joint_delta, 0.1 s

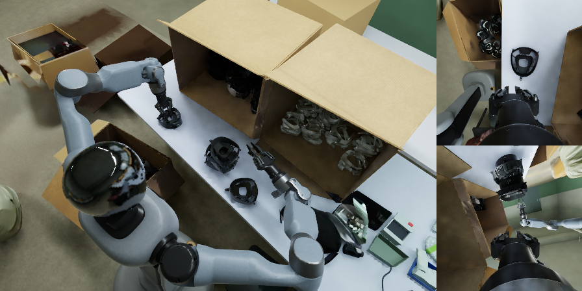R joints -149 -37 84 80 -67 -27 62, 541 -87 282, 23 96 13, -95 19 26, 23. L joints -61 -34 111 -75 143 0 -73, 488 382 139, -7 -22 -97, 99 -9 -5, 22. Camera -16 -362 1276, 40 33 -85, 63 -78 0

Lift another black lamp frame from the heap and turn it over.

R500500497502501500499501 L540511510596498555492501
